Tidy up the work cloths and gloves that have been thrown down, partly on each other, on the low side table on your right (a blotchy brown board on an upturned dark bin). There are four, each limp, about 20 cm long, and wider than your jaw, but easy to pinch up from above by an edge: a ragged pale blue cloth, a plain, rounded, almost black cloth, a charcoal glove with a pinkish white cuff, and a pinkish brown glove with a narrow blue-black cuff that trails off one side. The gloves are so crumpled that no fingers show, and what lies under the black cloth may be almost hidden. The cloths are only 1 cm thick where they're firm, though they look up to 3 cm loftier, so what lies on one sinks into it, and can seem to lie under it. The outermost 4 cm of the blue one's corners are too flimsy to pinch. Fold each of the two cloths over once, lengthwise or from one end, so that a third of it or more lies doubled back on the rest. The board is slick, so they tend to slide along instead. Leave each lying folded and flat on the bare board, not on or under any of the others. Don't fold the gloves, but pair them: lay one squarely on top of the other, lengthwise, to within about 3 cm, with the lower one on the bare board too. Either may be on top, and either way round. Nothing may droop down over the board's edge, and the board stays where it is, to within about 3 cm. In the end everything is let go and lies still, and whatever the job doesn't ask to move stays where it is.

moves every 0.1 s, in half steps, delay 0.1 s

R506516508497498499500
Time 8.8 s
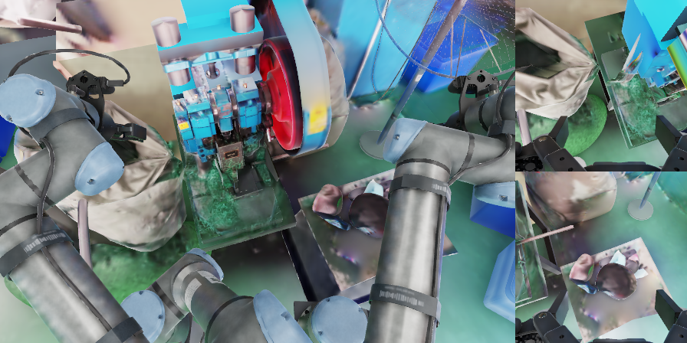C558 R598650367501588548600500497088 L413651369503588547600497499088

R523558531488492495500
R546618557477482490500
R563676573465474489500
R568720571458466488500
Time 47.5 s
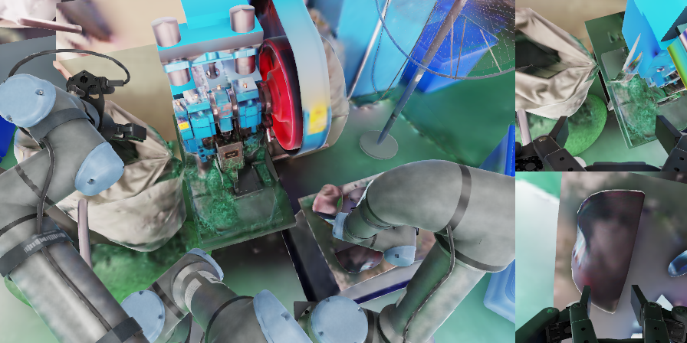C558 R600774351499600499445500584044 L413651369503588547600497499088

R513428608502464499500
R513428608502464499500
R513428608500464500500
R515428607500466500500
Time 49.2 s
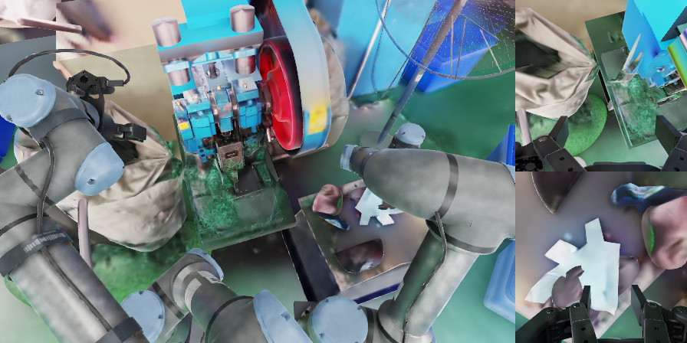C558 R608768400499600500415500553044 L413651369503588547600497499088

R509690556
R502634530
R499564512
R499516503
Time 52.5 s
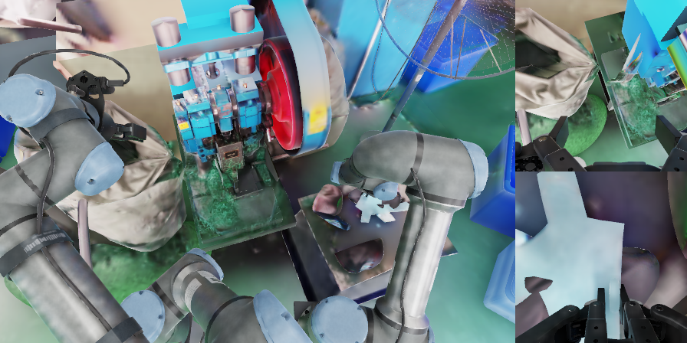C558 R608798408499600500415500553012 L413651369503588547600497499088

R501502497500500500491
R501502497500500500491
R501500497500500500491
R499500498
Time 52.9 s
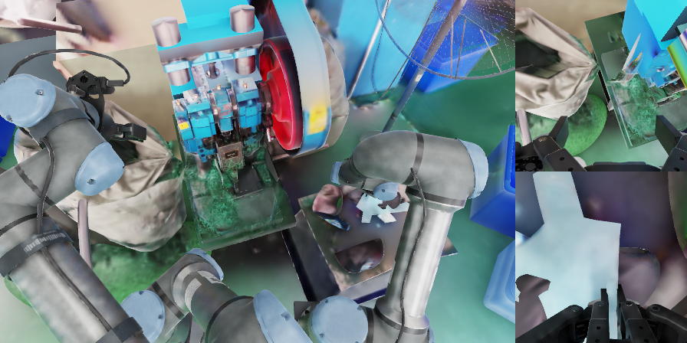C558 R608798408500600500415500553009 L413651369503588547600497499088

hold
hold
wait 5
R505488497
R511478494
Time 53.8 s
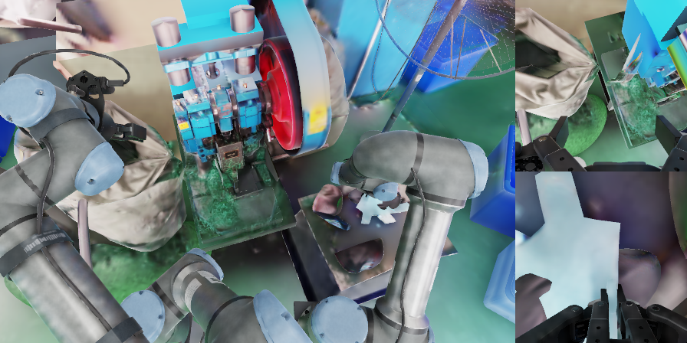C558 R608798408500600500415500553009 L413651369503588547600497499088

R520480487498504501491
R526490484498510501491
R530498484500512500491
R531496486502512499491
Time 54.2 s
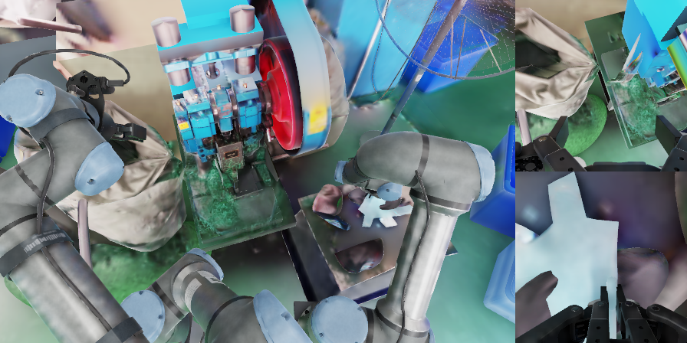C558 R612796405499600499417500556009 L413651369503588547600497499088

R521498489502508499491
R521498489500510500491
R523498488500510500491
R530496484500512500491
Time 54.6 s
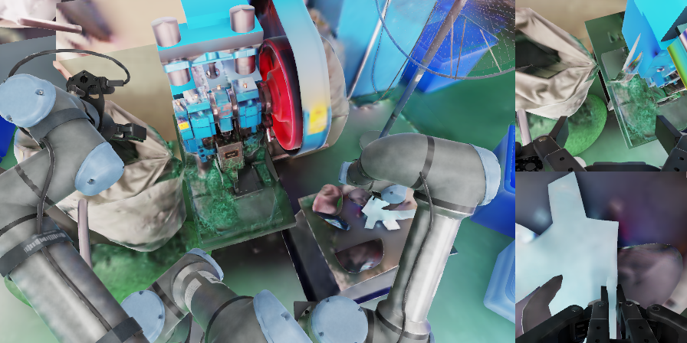C558 R616796403499600500421500561009 L413651369503588547600497499088

R530496484500512500491
R521496489500510500491
R521498489500510500491
R523498488500510500491
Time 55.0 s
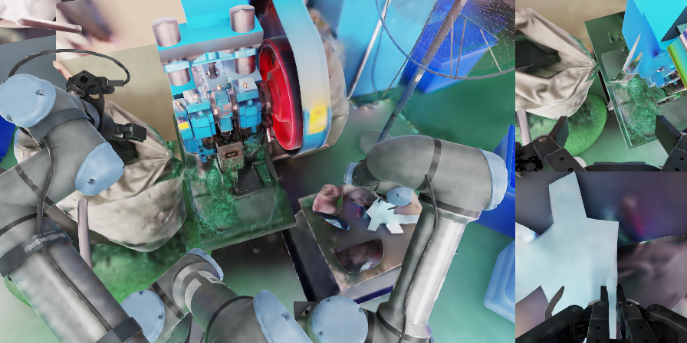C558 R620796400499600499425500567009 L413651369503588547600497499088

R530500484500512500491
R530500484500512500491
R523500488500510500491
R522502486500510500491
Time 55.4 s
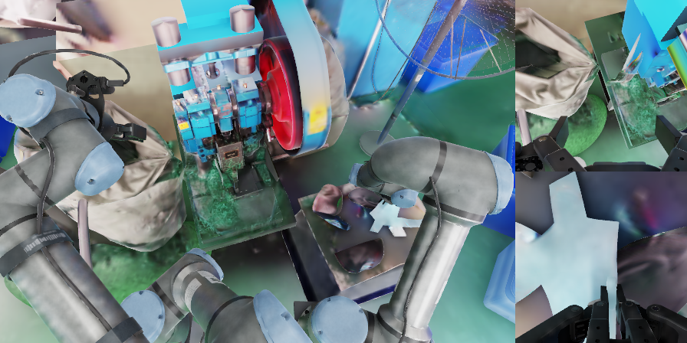C558 R626795397499600500431500572009 L413651369503588547600497499088

R524502485500510500491
R531504482500512500491
R530504484500512500491
R525502487500510500491
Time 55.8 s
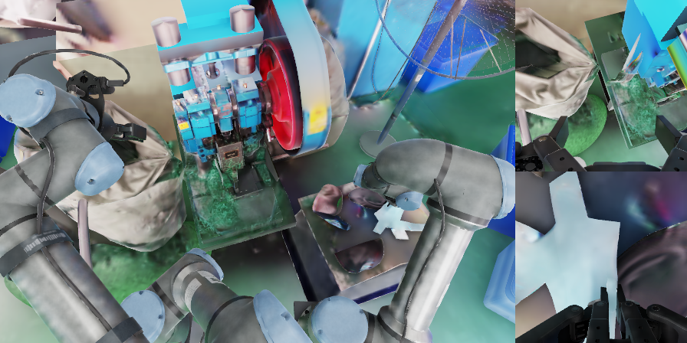C558 R630796394499600500436500577009 L413651369503588547600497499088

R523504488500510500491
R524508485500512500491
R529510483500514500491
R524508485500512500491
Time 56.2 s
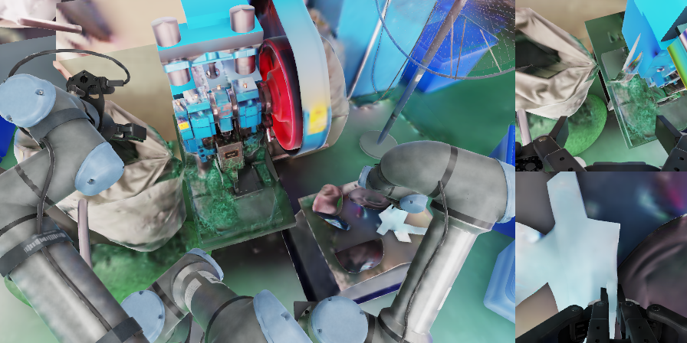C558 R634797392499600500442500581009 L413651369503588547600497499088

R525506487500512500491
R525508487500514500491
R527510483500516500491
R522508486500512500491
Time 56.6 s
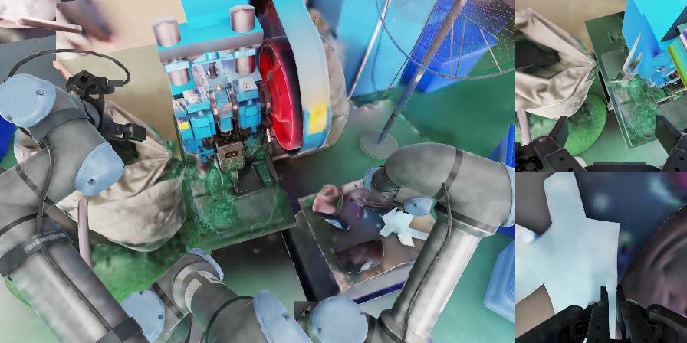C558 R638797390499600500448500585009 L413651369503588547600497499088

R521512489
R521518489
R520520490
R511512494
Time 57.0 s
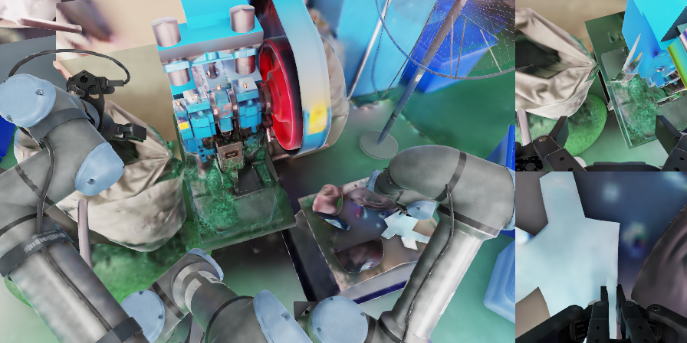C558 R642800387499600500451500587009 L413651369503588547600497499088

R504504498
R499480503
R494458505500498500491
R498442501500496500491
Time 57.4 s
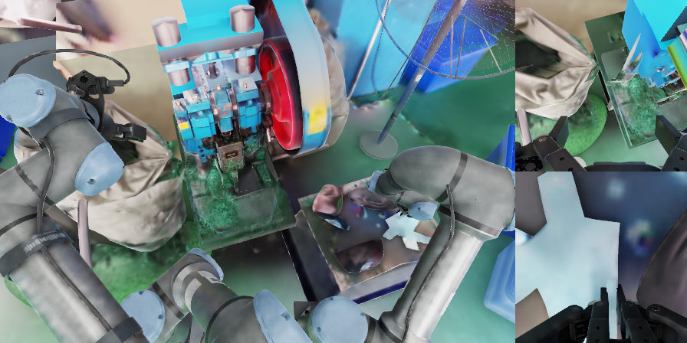C558 R642798387499600500451500587009 L413651369503588547600497499088

R503442494500492500491
R517450480500490500491
R523456470500490500491
R518476477500494500491
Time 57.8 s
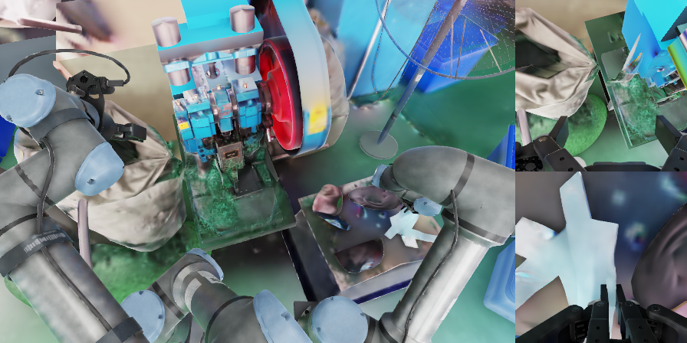C558 R643789385499600500447500585009 L413651369503588547600497499088

R509490491
hold
hold
hold
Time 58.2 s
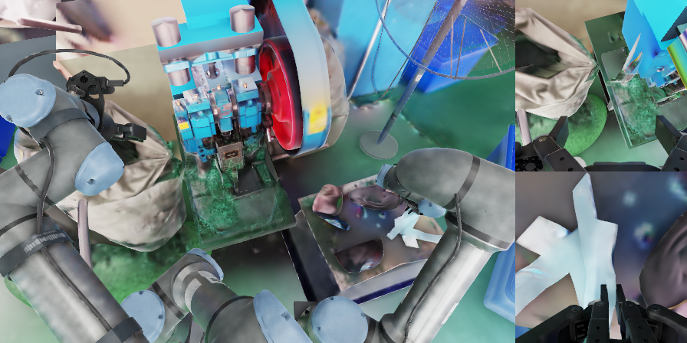C558 R645787383499600500445500584009 L413651369503588547600497499088

hold
R503496489500496500491
R507492478502492499491
R507490478502492499491
R510492481502494499491
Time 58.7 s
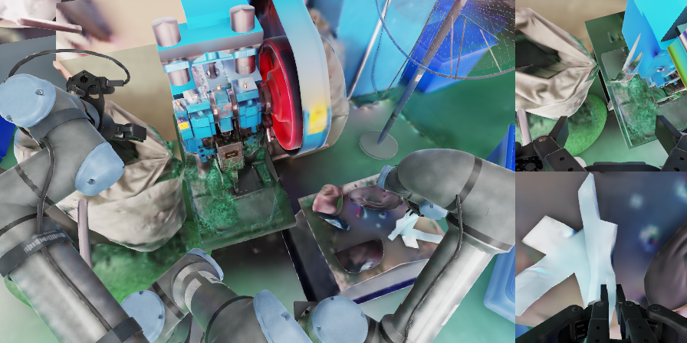C558 R646786381499600500443500582009 L413651369503588547600497499088

R514496479500494500491
R520498474500492500491
R521502476500492500491
R519508476500492500491
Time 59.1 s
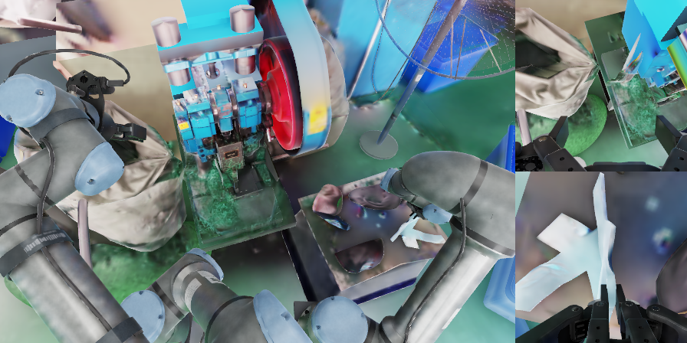C558 R649786377500600500439500579009 L413651369503588547600497499088

R513508482
R512510480500494500491
R514508475500494500491
R517510473500492500491
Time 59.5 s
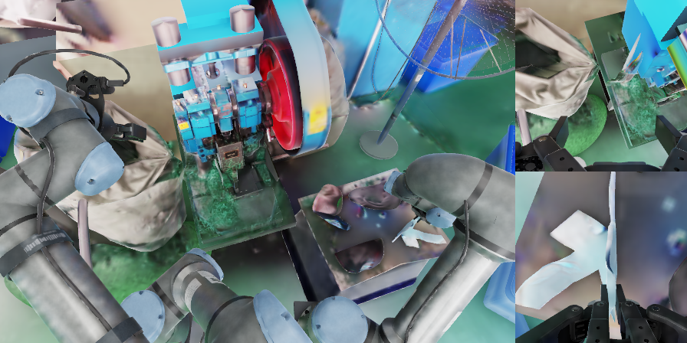C558 R651787374500600500436500577009 L413651369503588547600497499088

R511508478
R511508483500494500491
R510510484
R511512483500494500491
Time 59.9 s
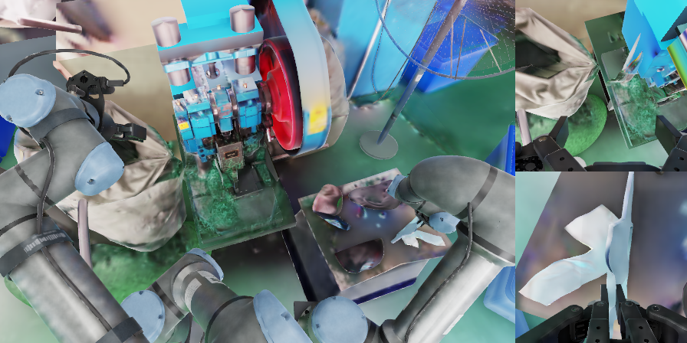C558 R654788370500600500433500574009 L413651369503588547600497499088

R508510485
R508510485498496501491
R507512487
R508512489
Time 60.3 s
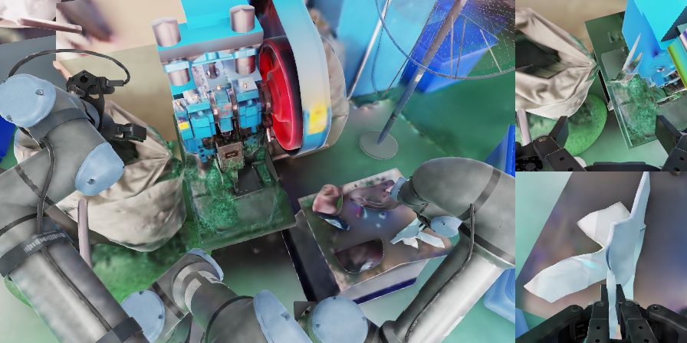C558 R656790368500600500431500573009 L413651369503588547600497499088

R506510490500498500491
R504510491
R504510491
R503510492
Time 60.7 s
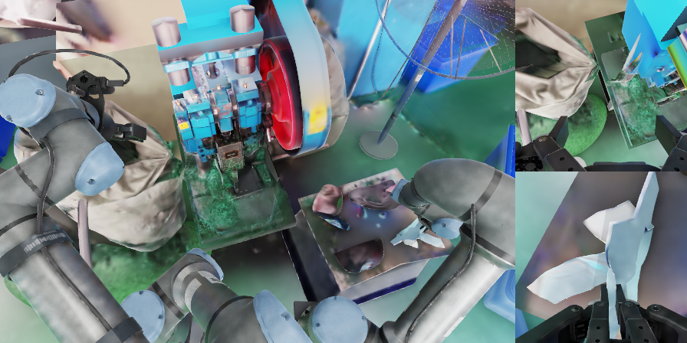C558 R657791366500600500430500572009 L413651369503588547600497499088

R503508492
R501508493
R501510493
R499510494
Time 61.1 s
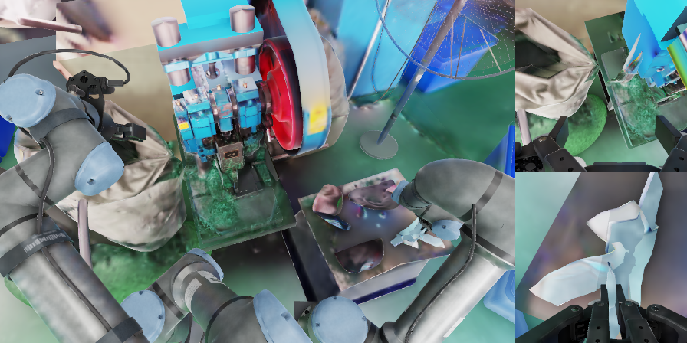C558 R658792365500600500430500572009 L413651369503588547600497499088

R500510496
R500510496
R499510494
R497510495
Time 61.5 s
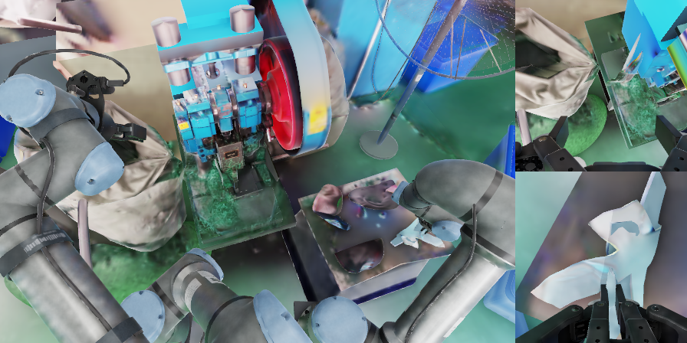C558 R658793365500600500430500572009 L413651369503588547600497499088

R497510495
R497510495
R497512495
R497512495
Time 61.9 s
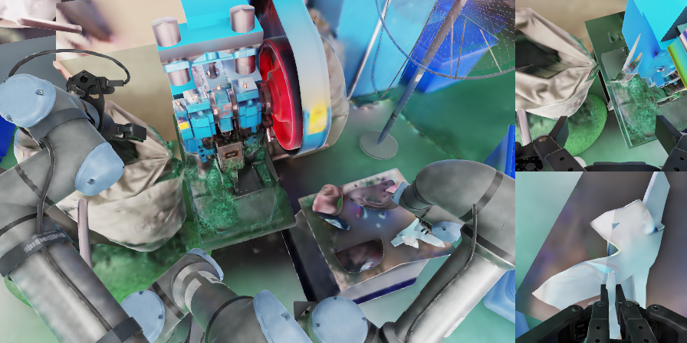C558 R659794365500600501430500572009 L413651369503588547600497499088

R497512495
R500500500500500500491
R500500500
R501490497
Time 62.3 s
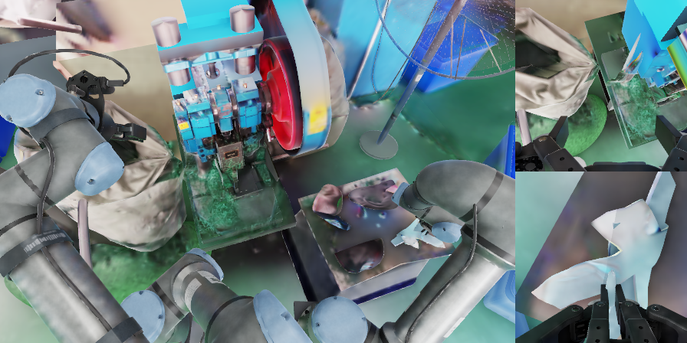C558 R659794364500600501430500572009 L413651369503588547600497499088

R498490496
R498490496
R499496498
hold
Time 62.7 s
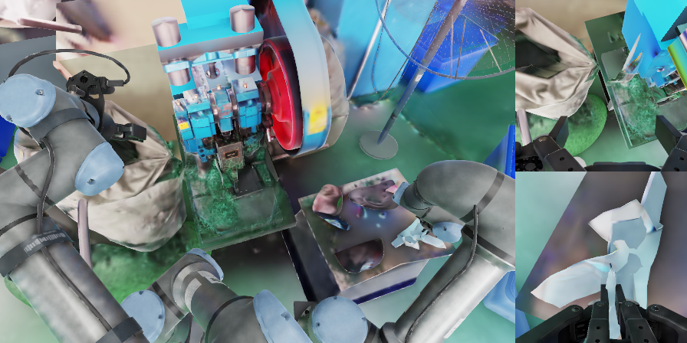C558 R659793364500600501430500572009 L413651369503588547600497499088

hold
hold
hold
hold
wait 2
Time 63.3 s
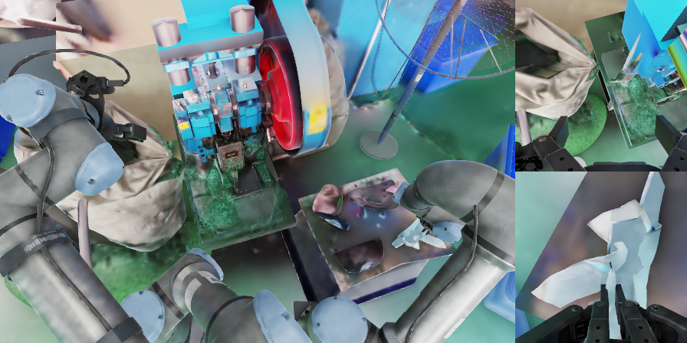C558 R659793364500600501430500572009 L413651369503588547600497499088

hold
hold
hold
hold
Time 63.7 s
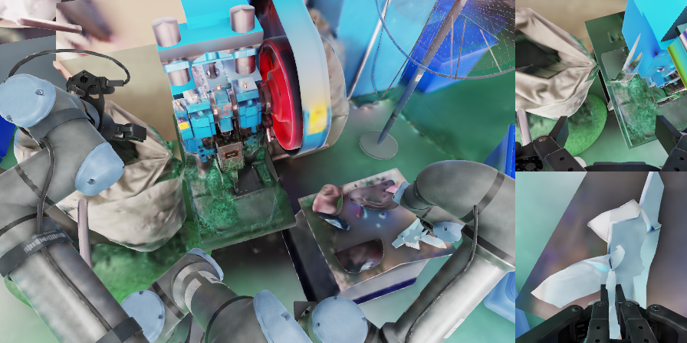C558 R659793364500600501430500572009 L413651369503588547600497499088

hold
hold
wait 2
R500498500500500500535
R500498500500500500535
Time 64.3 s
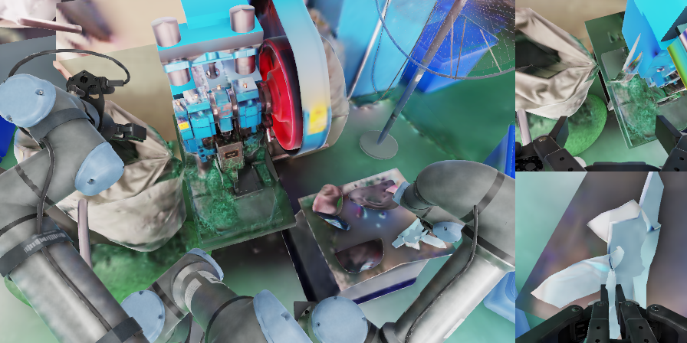C558 R659793364500600501430500572009 L413651369503588547600497499088

R500492500500500500535
R500486500500500500523
R500454500500500500511
R500430500
